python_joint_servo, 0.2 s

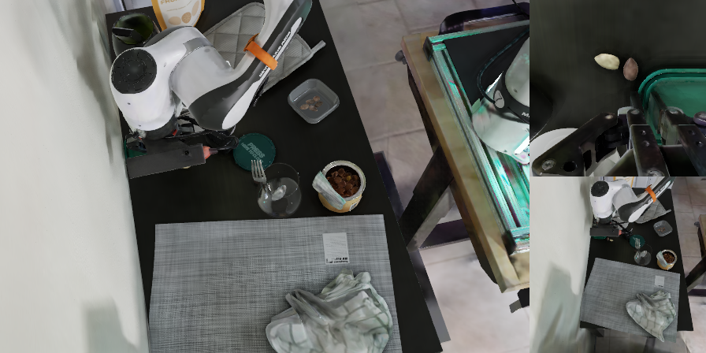R joints 137 -63 -129 -86 -65 118 117, 693 -87 17, 0 -17 -99, 100 0 0, 14. Camera 607 496 1039, -9 -42 -90, -98 20 0
arm.servo_j([2.389, -1.097, -2.248, -1.504, -1.134, 2.062, 2.051])
arm.gripper.move(0.014)

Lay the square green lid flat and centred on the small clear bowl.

arm.servo_j([2.362, -1.019, -2.186, -1.580, -1.101, 2.014, 2.082])
arm.gripper.move(0.000)
